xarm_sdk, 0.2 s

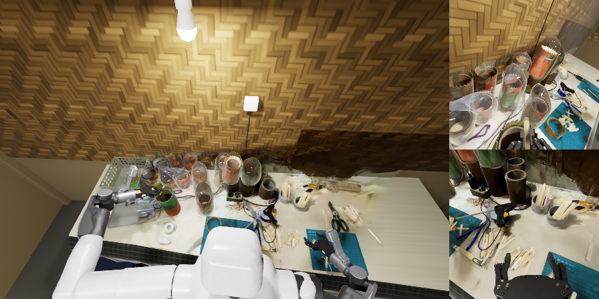R 253 -419 173, 74 33 -59, 38 -92 -4, 70. L 420 396 309, 50 -71 -50, -67 -68 30, 8. Camera -62 32 1240, 64 3 -77, 5 -100 0
right.set_servo_cartesian([253.2, -418.9, 172.9, -176.4, -53.9, 19.4])
right.set_gripper_position(850)
left.set_servo_cartesian([419.6, 395.6, 308.5, 149.1, -54.6, -18.9])
left.set_gripper_position(96)

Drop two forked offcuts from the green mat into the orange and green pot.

left.set_servo_cartesian([419.6, 395.7, 308.5, 149.2, -54.6, -19.0])
left.set_gripper_position(269)
